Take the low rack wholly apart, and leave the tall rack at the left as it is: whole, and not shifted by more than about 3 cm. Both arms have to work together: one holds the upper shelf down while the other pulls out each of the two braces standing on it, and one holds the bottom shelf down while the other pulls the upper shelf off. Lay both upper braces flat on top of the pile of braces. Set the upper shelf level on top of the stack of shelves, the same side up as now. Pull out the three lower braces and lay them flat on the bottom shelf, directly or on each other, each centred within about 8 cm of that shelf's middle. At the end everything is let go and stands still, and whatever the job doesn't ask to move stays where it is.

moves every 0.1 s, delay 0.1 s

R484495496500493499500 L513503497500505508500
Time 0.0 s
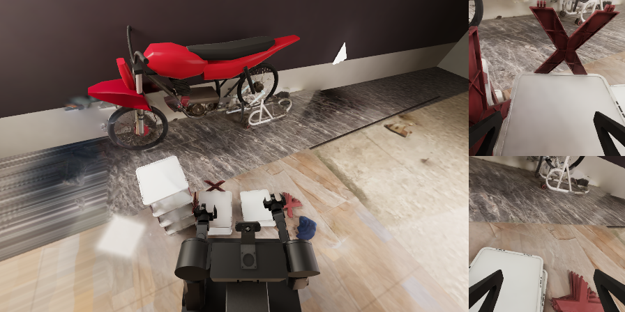C550 R571780393499534594594469512099e593778274 L459784376502537593600497499099e447778255

R469491491500486497500 L527504494500509515500
R451482486501478495490 L539508490499513518500
R442477483502474494490 L541511486498515521500
R436474482502471495488 L528514484498516522490
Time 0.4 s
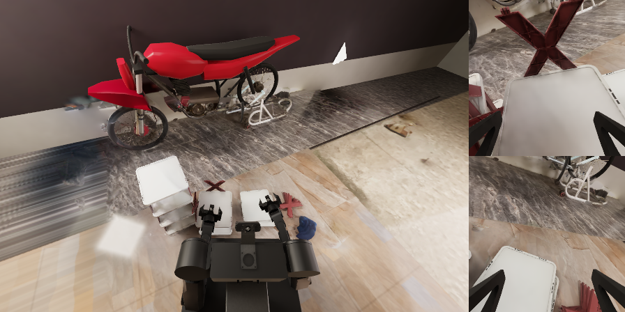C550 R557777389480534592588465533092e597776276 L469786375505537593597520487099e445777256

R434472483503471495494 L516513485498517522490
R435475484504472494491 L493516485497519525477
R433480482504472496495 L480517484497521525483
R432486482504473497493 L464517484498522529467
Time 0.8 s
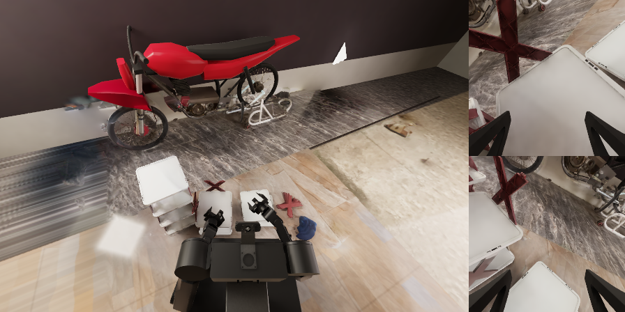C550 R531768382447535577565458563079e601774286 L473791370516543589578549462075e431773257

R432491483504475497500 L460518483498523530477
R430497484504476499500 L467519483497524530464
R427502485504477500500 L474523482496524531478
R429511486505480500500 L487521484497523529472
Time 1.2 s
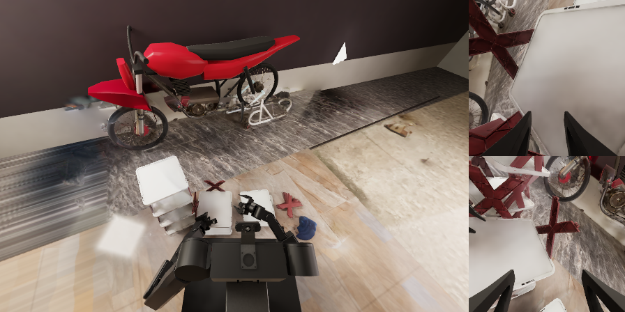C550 R504763375423531556538451579073e596774301 L459797364524554581534574441028e406759261

R429513487505481501500 L494519487498522527485
R429518485504481501500 L499513494500513515488
R429519487505482501500 L498510497501505505500
R432520487504483501500 L497512497
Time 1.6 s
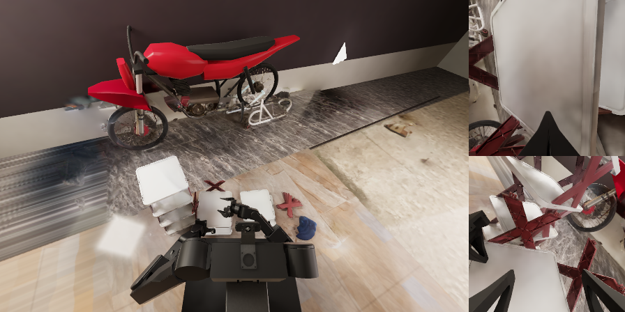C550 R476766369409523535517444581073e583774313 L456805358525563573495577436000e396751267

R434521487504484500500 L499514494
R447518491503488500500 L498512494
R459516493502490499500 L499513492
R479513497501495498500 L500511492
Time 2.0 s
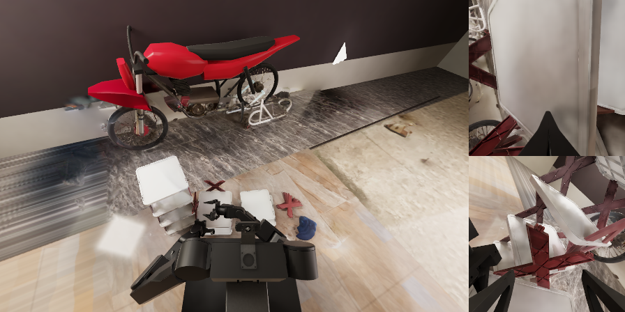C550 R453771364403517516502439579073e570771323 L455807359525562574494578437000e396751267

R492509501 L502508493
R498504501 L502505495
R498503500 L502505495
R498502500 L502505495
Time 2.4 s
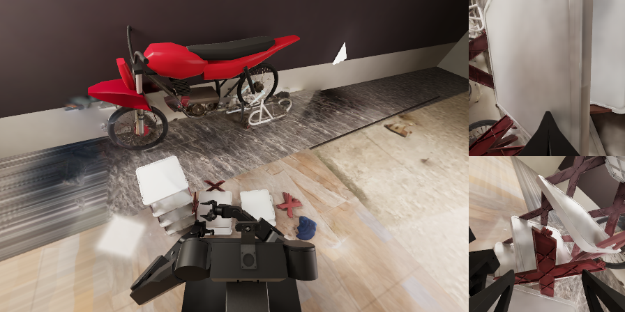C550 R450773364403518514500438579073e566770326 L454809358524562574494577437000e396751267

R498502500 L502505495
R498500499 L502504495
L502504495
L502504496
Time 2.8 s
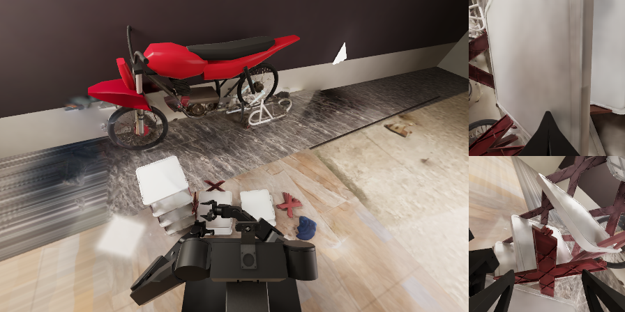C550 R450773364403519514499438579073e566770326 L454809358524562575495578437000e397751266

L502504496
L501503496
L501503496
R491502501500500500494 L501503496
R481504501500499500494 L501504496
R475505502500499501494 L501503496
R476505503 L501504496
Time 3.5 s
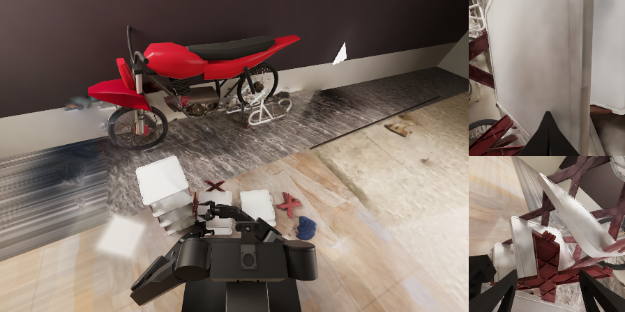C550 R445774364403518513499438578067e562769327 L455809358524562575495578437000e397751266

R480508504499499499500e485490513 L501504496
R480509504e485488515 L501503496
R489505504500499499460 L501504496
R496503501499500500460 L501504496
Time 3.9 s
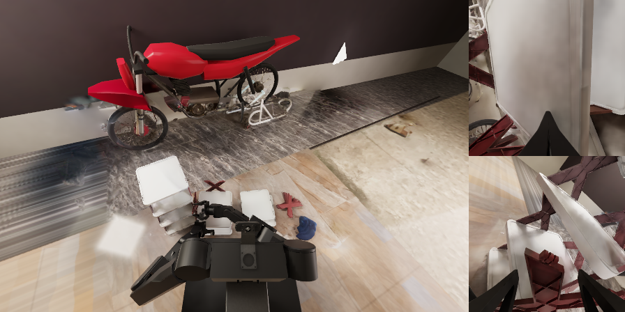C550 R437775365403518512498437578058e556766330 L455809358524562575495578437000e397751266

R501502500499500500460 L501503496
R502502502499501500469 L501504496
R502501502499501500469 L501503496
R502501502499501501469 L501503496
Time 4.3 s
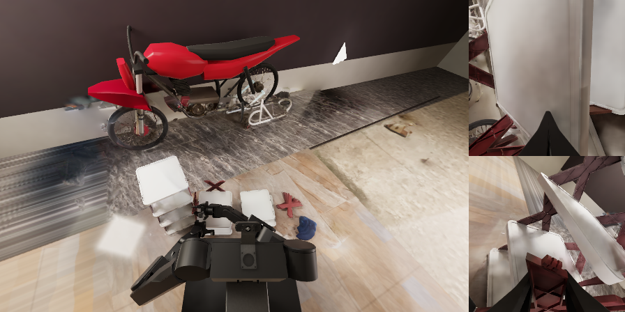C550 R436776365402519512497437578032e555766331 L455809358524562575495578437000e397751266

R502495502 L501503496
R502490502 L501503496
R501485502 L501503496
R501481502e504493510 L501503497
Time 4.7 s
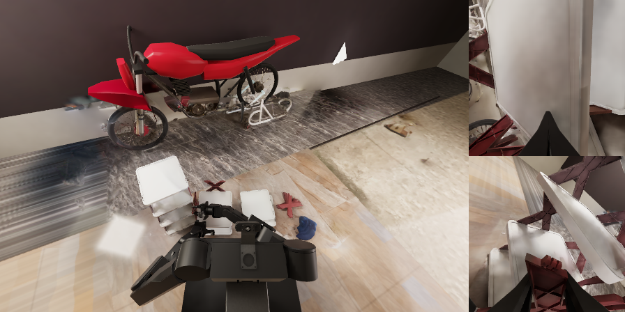C550 R436776365403520512497438579032e555765331 L455809358525562575495578437000e397751266

R501474502e505491513 L500503496
R500467500503498502490 L500503497
R499475499503498502490 L500503497
R500487500 L500503497
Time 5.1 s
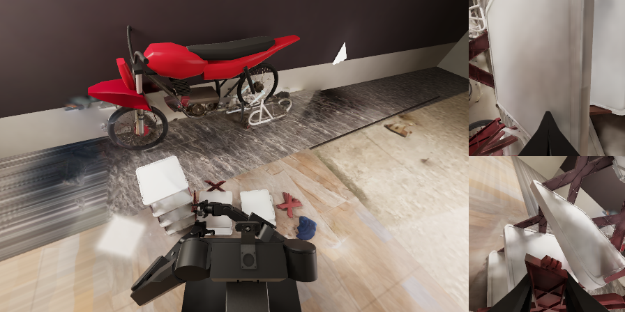C550 R436769365403520512498439579032e556763334 L455809358525562575495578437000e397751266

R501496500 L500503497
R501496500 L500503497
R501496500 L500503497
R501497500 L500503497
R501497500 L500503497
R501497501 L500503497
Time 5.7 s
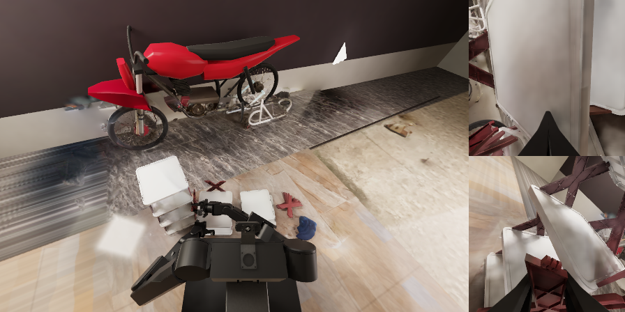C550 R436767365403519512498438579032e556763335 L455809358525562575495578437000e397751266

R501498501 L500503497
L500503497
L500503497
L500503497
L500503497
R517500503501499495490 L500503497
R534500505502498491490 L500503497
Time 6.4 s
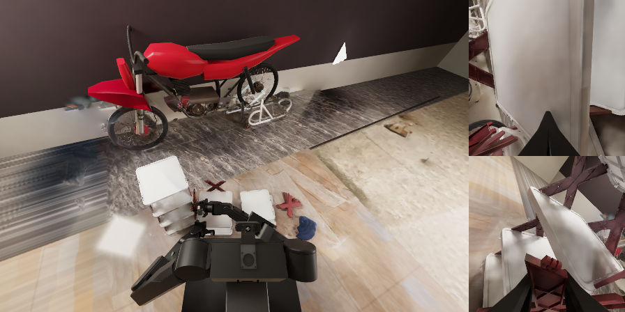C550 R436767365403520511496438578032e557763336 L455809358525562575495578437000e397751266

R555495512504498488490 L500503497
R566494512504497485490 L500503497
R570491512506495485490 L500503497
R570492512506495485490 L500503497
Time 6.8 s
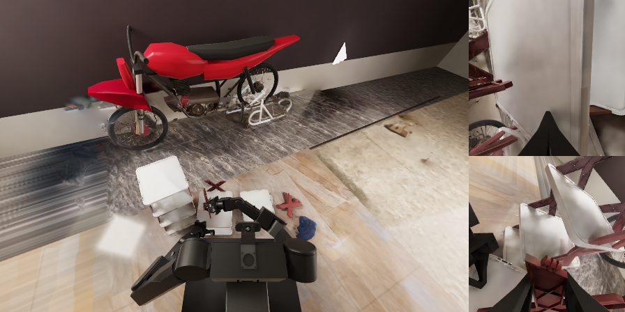C550 R458768367408539507479438576032e573758340 L455809358525562575495578437000e397751266

R569500512506496484490 L500503497
R569506511505496484490 L500503497
R569514510504496485490 L500503497
R569518512505496485490 L500503497
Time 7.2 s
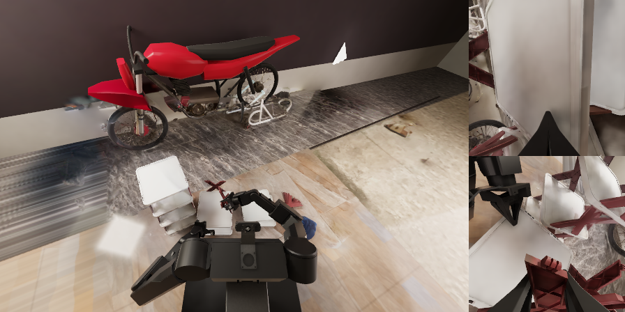C550 R486769371419558504460440570032e594748344 L455809358525562575495578437000e397751266

R568526511505496483490 L500503497
R566529508504496484490 L500503497
R565532508503496484490 L500503497
R566535507503497484490 L500503497
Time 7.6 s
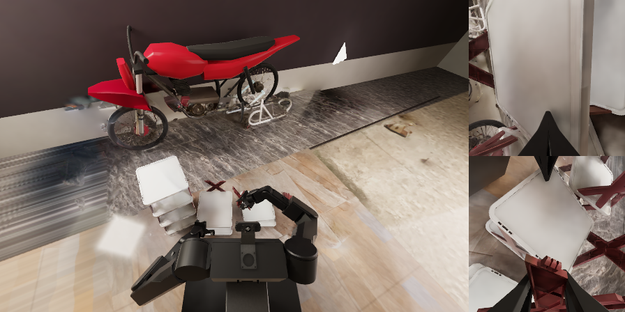C550 R513778376433574504444446563032e611737342 L455809358525562575495578437000e397751266

R565536508503497485490 L500503497
R565538508503497485490 L500503497
R566539509503497484490 L500503497
R567540509502498484490 L500503497
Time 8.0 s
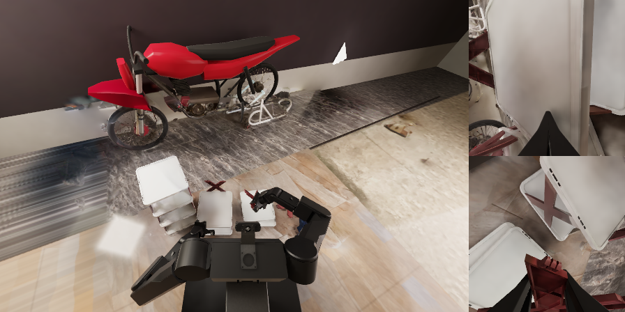C550 R538790379448585505430454555032e622728340 L455809358525562575495578437000e397751266

R569541509502498484490 L500503497
R570541509502498484490 L500503497
R570542508502499484490 L500503497
R570542509502499484490 L500503497
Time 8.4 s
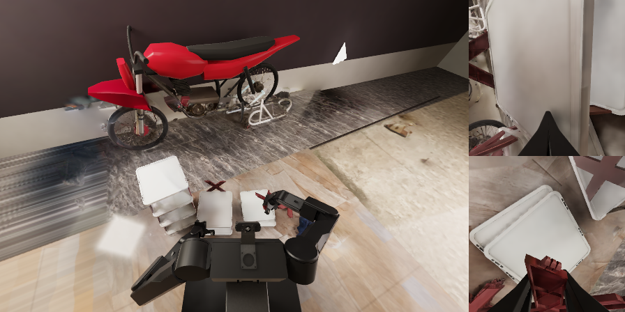C550 R562804383466594507419466548032e627721338 L455809358525562575495578437000e397751266

R571543508502499484490 L500503497
R573542509502499483490 L500503497
R573543507502499483490 L500503497
R573544506502499483490 L500503497
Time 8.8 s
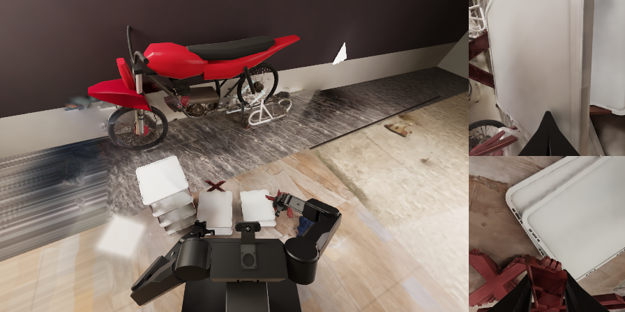C550 R586819388484598512411480542032e628721337 L455809358525562575495578437000e397751266

R569544504501499484490 L500503497
R565544501500499485490 L500503497
R544540500500499489490 L500503497
R531537499500500492490 L500503497
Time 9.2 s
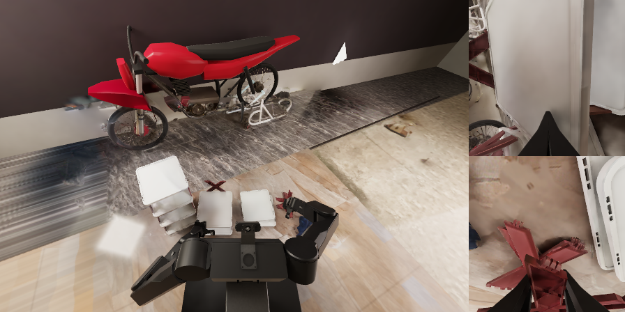C550 R611833391502599516408495539032e625725338 L455809358525562575495578437000e397751266

R515533497499499495490 L500503497
R508530496499500496490 L500503497
R504519496 L500503497
R503510496 L500503497
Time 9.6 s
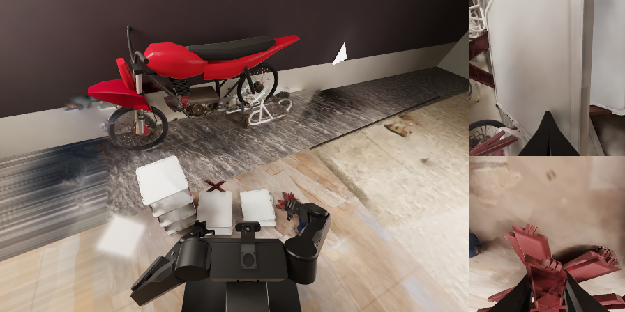C550 R616843391506599516408499539032e619732340 L455809358525562575495578437000e397751266

R503505497 L500503497
R503504498 L500503497
R503504497 L500503497
R502504497 L500503497
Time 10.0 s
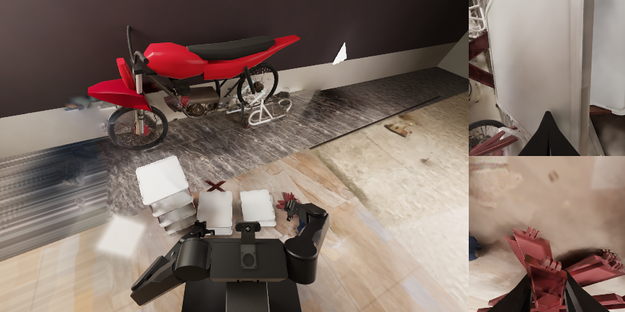C550 R617843391507598516408500539032e618733340 L455809358525562575495578437000e397751266

R500504497 L500503497
R499504498 L500503497
R499502499 L500503497
L500503497
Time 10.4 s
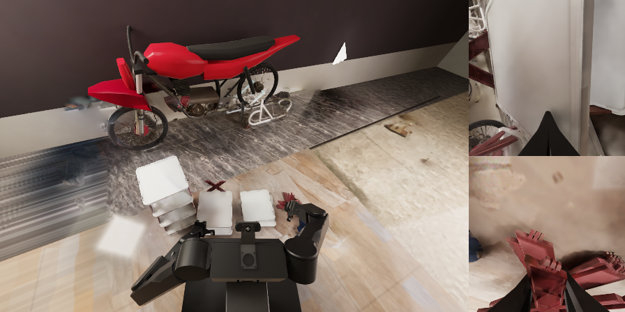C550 R617844391508598516408501539032e617733340 L455809358525562575495578437000e397751266

L500503497
L500503497
R500499499500500500514 L500503497
R500499499500500500514 L500503497
R499483498500500501518 L500503497
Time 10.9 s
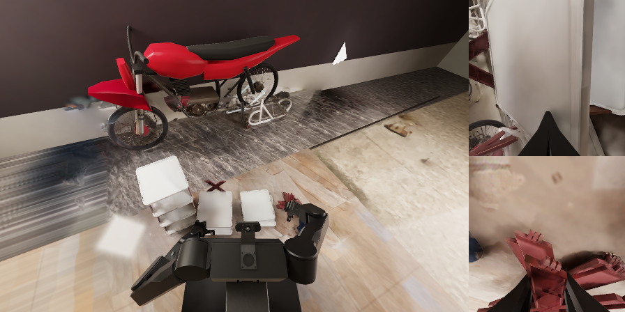C550 R617844391508598516408501539037e618733340 L455809358525562575495578437000e397751266

R496468498500500501508 L500503497
R485458503503499503508 L500503497
R472458508506499505506 L500503497
R447459507507497508510 L500503497
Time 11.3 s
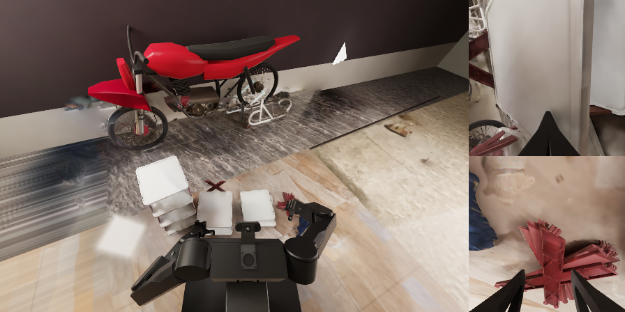C550 R616835389510598517408502539052e624726338 L455809358525562575495578437000e397751266

R433456508509496510507 L500503497
R427450512511496512509 L500503497
R430449511510497511506 L500503497
R432451509510497510507 L500503497
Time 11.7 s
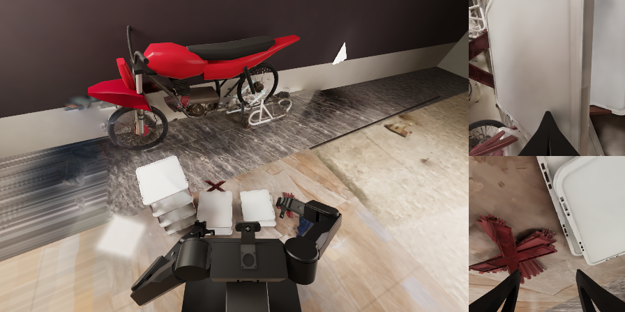C550 R594820392500596529407489536062e628721337 L455809358525562575495578437000e397751266

R429452510511496510505 L500503497
R425454509511496511505 L500503497
R419455510511495511500 L500503497
R419457509511495511500 L500503497
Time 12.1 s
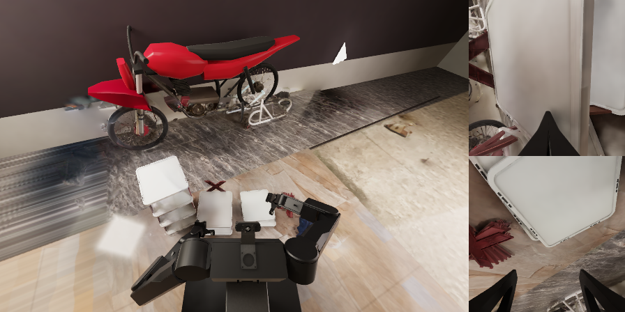C550 R571803396490590543408475532069e626721339 L455809358525562575495578437000e397751266

R421460507510496510500 L500503497
R423461507510496510500 L500503497
R422464505510495510500 L500503497
R423468503510496510500e460523515 L500503497
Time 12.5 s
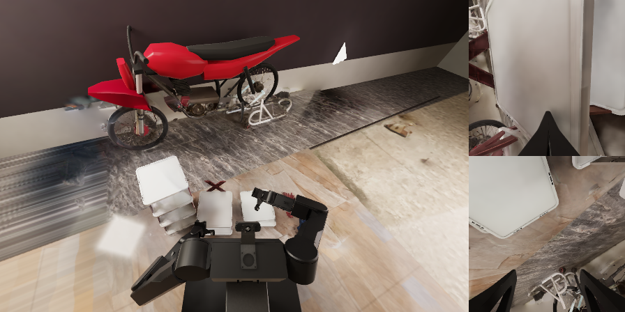C550 R543788401479580556411461523069e615727345 L455809358525562575495578437000e397751266

R424470503509496510500e456523515 L500503497
R423472504510496509500 L500503497
R425472507511496509500 L500503497
R429478508510497508500 L500503497
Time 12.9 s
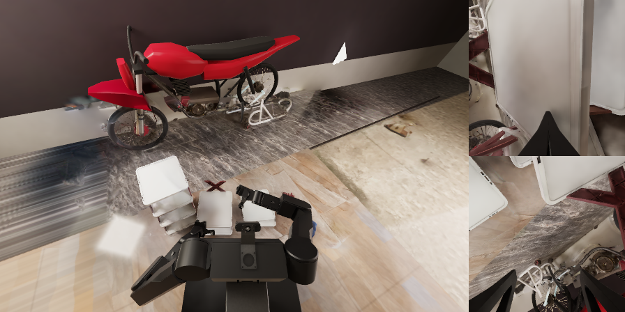C550 R513777403467567566415448510069e598734352 L455809358525562575495578437000e397751266

R434484510509498507500 L500503497
R447489508507499506500 L500503497
R459493506505499504500 L500503497
R481499504 L500503497
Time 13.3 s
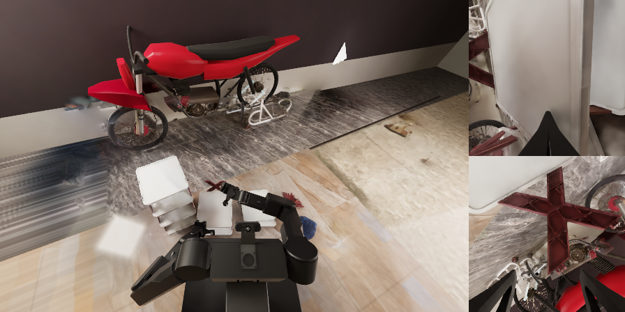C550 R488769406458554573421439500069e580738356 L455809358525562575495578437000e397751266

R497503504 L500503497
R502501503 L500503497
R502500502 L500503497
R502499502 L500503497
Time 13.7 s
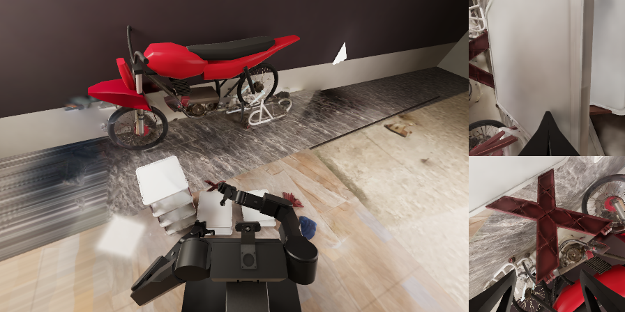C550 R485769407458553573421438499069e577738357 L455809358525562575495578437000e397751266

R502499502 L500503497
L500503497
L500503497
L500503497
R496505507 L500503497
R492510514498499500500 L500503497
R491514518498499499496 L500503497
R489510519499499499500 L500503497
R488511518499498499494 L500503497
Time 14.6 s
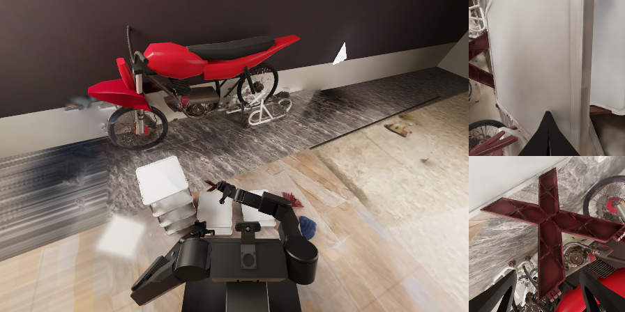C550 R483773412456555571422438500067e574737358 L455809358525562575495578437000e397751266

R489511518 L500503497
R495507512500500499460 L500503497
R498503504500500499460 L500503497
R497498500500499500460 L500503497
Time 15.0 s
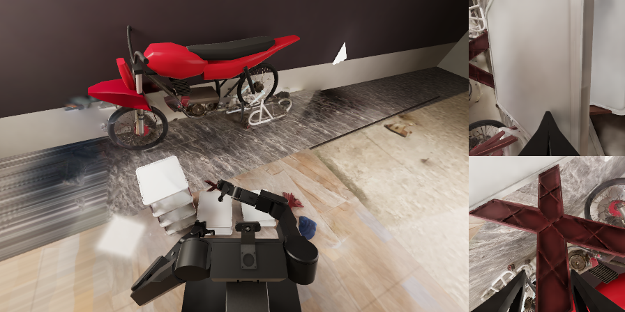C550 R480777417456556570421438500040e570735359 L455809358525562575495578437000e397751266

R499500500500500499469 L500503497
R500500500500500499470 L500503497
R499499500500500499470 L500503497
R499494500 L500503497
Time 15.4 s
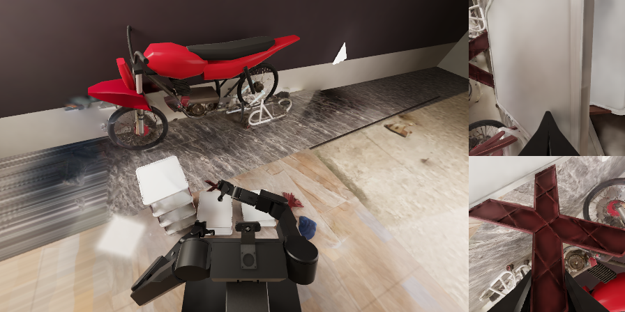C550 R479777417455556570421438499032e570735359 L455809358525562575495578437000e397751266

R498489501 L500503497
R497484501 L500503497
R496480502 L499503497
R496473503 L499503497
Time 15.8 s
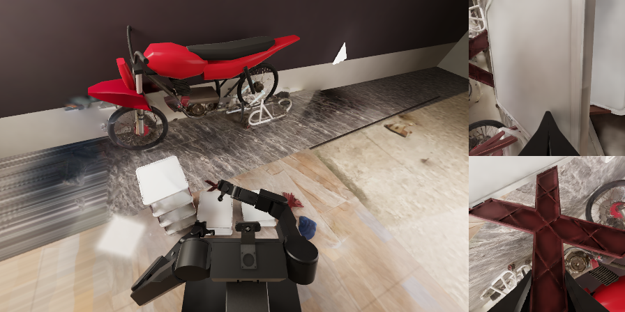C550 R480776417457558569420441500032e569733360 L455809358525562575495578437000e397751266

R495467503502499503490 L499503497
R496474502502499503490 L499503497
R496488498 L499503497
R497496496 L499503497
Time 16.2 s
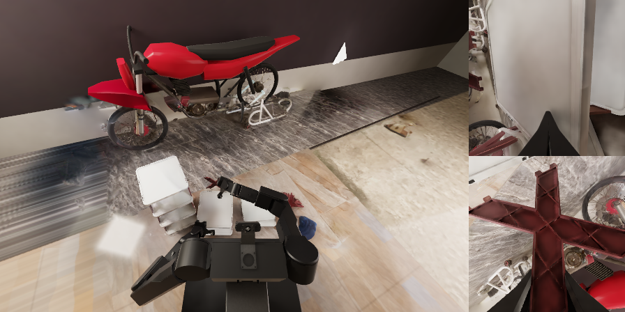C550 R479768418457556571420440499032e569730362 L455809358525562575495578437000e397751266

R498497497 L499503497
R498498497 L499503497
R497497497 L499503497
R498497498 L499503497
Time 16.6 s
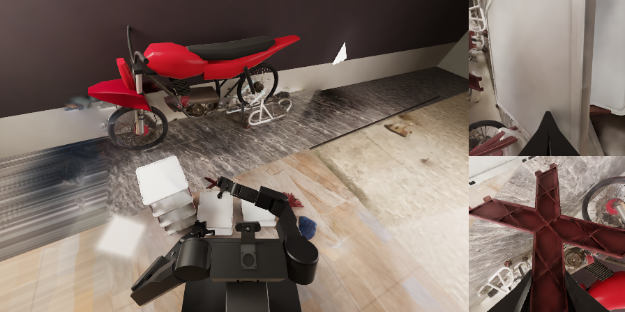C550 R479768418457556570420440499032e569730362 L455809358525562575495578437000e397751266

R499498499 L499503497
L499503497
L499503497
L499503497
R517499497499501505490 L500497501
R534498495498502510490 L501490504
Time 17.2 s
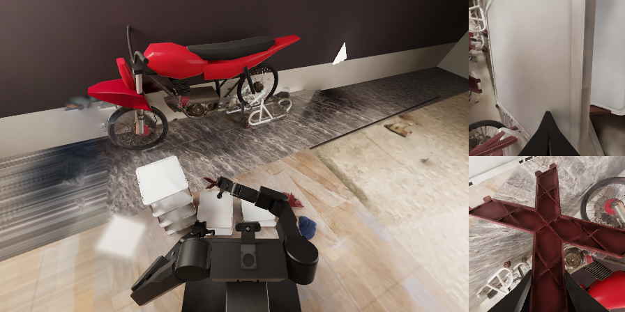C550 R478767417455556570422438499032e572731361 L455809357525562574495578437000e397751266

R560499493497504515490 L502483508
R572501490497504518490 L503477513
R575498487497505520490 L499473515504503501500
R574499485496505520490 L493472515506505502500
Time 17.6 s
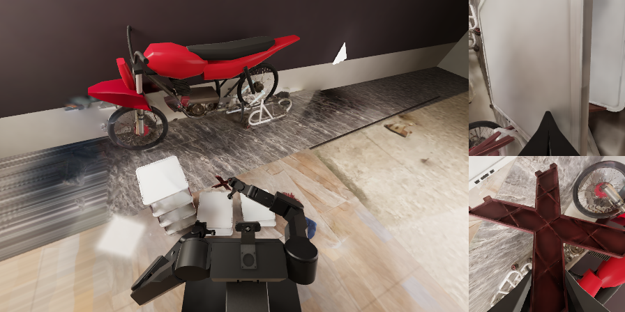C550 R500765415446546570438422504032e595738351 L456808356523567571494574433000e396750267

R571504485494508520490 L484468514508508503500
R572511485491511520490 L477468513509510504500
R571521485488514520490 L468475511510513507500
R571526485486516519490 L465485507509515509500
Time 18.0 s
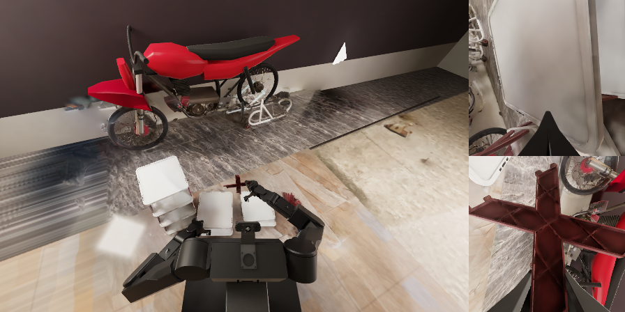C550 R528767409442536573467408520032e618744330 L450802357530563571482577439000e389742269

R569533486483518518490 L463500502506515510500
R568536486481520518490 L459508504506514512500
R566541487480522517490 L464516502505513511500
R569548487478523515490 L470520501505513509500
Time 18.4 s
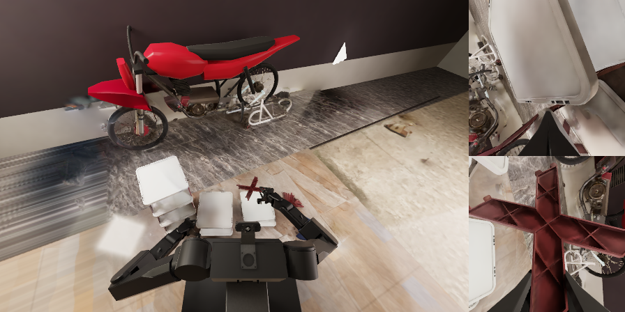C550 R553777402449538577504412547032e629747310 L438803357539561569460579453000e383731271

R568550488478523515490 L479526500505513508500
R569549489479523515490 L483529503506513509500
R569551490479523515490 L492529506507511507500
R571552490479523514490 L500526511508509504500
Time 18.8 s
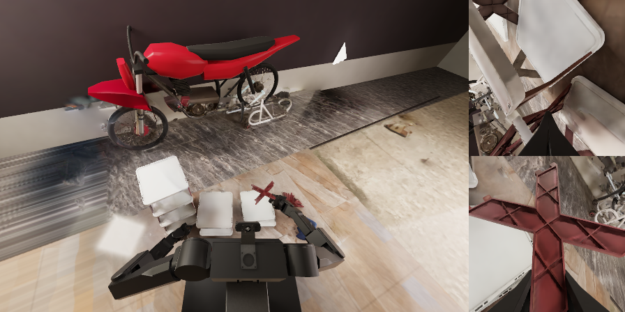C550 R576794397460550577542435564032e633748297 L432816352546563562442575467000e383733272

R571554491479523513490 L505526509507508503500
R571555490480523512490 L506527509507508504500
R571556492481523512490 L509527511507509504500
R568557492481523513490 L510528513507509504500
